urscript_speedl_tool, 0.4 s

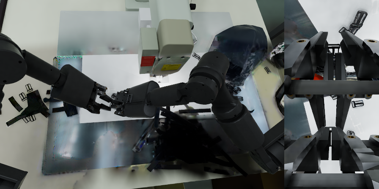R -45 549 124, -53 84 10, 20 1 98, 3. L -75 567 130, 51 85 -11, 21 0 98, 19. Camera 640, 9 95 29, 100 -9 0

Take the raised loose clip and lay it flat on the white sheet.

speedl(in_tool([-0.006, 0.002, 0.004, 0.00, 0.00, 0.01]), a=5) # right
rq_move(145) # right
speedl(in_tool([0.001, -0.001, 0.000, 0.00, 0.00, 0.00]), a=5) # left
rq_move(204) # left
